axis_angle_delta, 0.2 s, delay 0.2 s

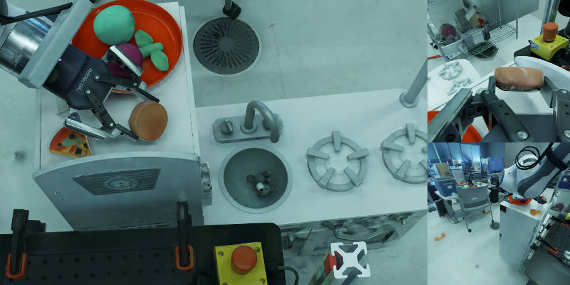R 459 -76 49, -37 -81 -45, -88 47 -12, 59. Camera 64 -173 822, 42 -1 -91, -2 -100 0

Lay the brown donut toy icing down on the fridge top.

position: 0.4 -0.1 -2.1; rotation: -0.38 -0.80 -0.46 0.5; gripper: 7.3
